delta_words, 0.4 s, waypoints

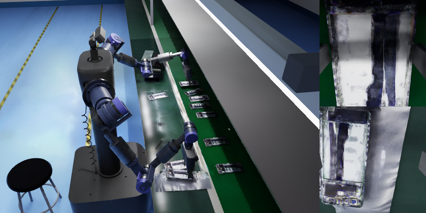R 156 1187 1105, 3 100 -1, 14 -1 -99, 90. L 258 1246 2214, 16 99 4, 21 1 -98, 77. Camera 1289, 0 56 83, 100 0 0

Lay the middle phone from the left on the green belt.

R right 0 tipaway 0 L right 1 down 13 tipaway 0 close 12
